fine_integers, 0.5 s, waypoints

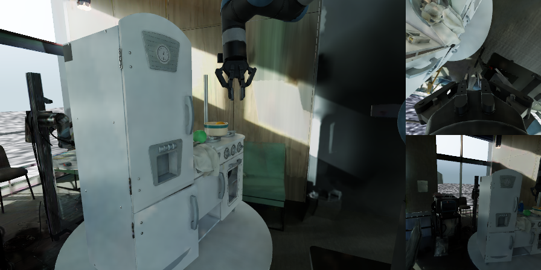R 455 -198 224, -11 16 -98, -89 -45 2, 24. Camera 303 447 207, 38 -91 -17, -92 -38 -1
45491,-19832,22414,-25938,15946,2723,2382

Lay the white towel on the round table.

63466,-31378,13466,-23076,18653,4798,2405
